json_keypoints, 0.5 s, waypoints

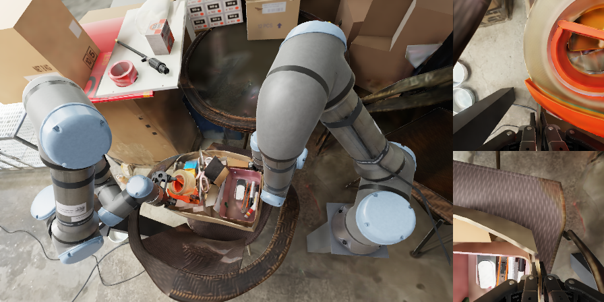R 254 -179 -151, 0 -1 -100, -6 -100 1, 6. L 88 249 -126, 5 10 -99, -14 -99 -10, 9. Camera -122 -203 848, 43 18 -89, 8 -98 -16
{"right": {"points": [254.6, -178.5, -31.2, 255.1, -166.1, -151.3, 253.6, -192.4, -151.1]}, "left": {"points": [82.4, 237.6, -7.1, 85.9, 235.3, -127.9, 89.8, 263.5, -125.0]}}

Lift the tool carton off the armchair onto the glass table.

{"right": {"points": [254.6, -179.0, 113.6, 255.1, -169.3, -6.4, 253.9, -189.5, -6.4]}, "left": {"points": [81.9, 237.8, 137.4, 86.3, 239.4, 17.1, 89.0, 259.1, 19.1]}}
